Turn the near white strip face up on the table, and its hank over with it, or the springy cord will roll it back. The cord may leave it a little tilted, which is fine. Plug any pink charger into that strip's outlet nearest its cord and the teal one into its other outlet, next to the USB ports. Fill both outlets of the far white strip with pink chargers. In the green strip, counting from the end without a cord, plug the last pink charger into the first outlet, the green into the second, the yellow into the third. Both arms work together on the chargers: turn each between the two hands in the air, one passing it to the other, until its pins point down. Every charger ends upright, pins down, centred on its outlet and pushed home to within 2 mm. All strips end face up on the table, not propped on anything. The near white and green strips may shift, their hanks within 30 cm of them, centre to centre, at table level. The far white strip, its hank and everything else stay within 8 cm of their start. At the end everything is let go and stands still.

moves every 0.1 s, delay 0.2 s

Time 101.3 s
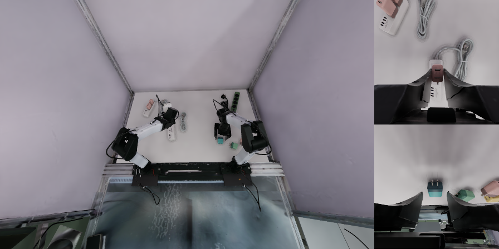C559 R554731357501600498599499487062 L460714387488570571599505512026

R499515503 L501508501
R499513502 L500509500
R499510503 L500508500
R499507503 L501505500
R499507502 L501503501
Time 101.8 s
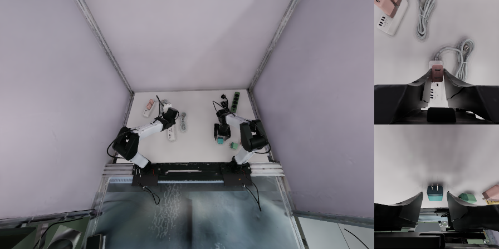C559 R554734358501600499599499487062 L461716387488570571599505512026

R499507502 L501502500
R499506501
R499506501 L500502499
R499503501
hold
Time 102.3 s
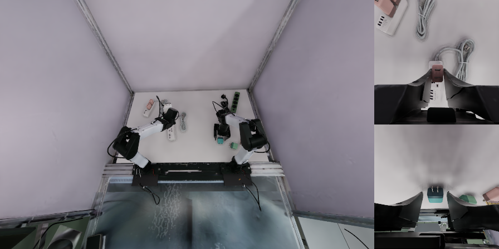C559 R554735358501600499599499488062 L461717388488569571599505512026

hold
hold
hold
hold
hold
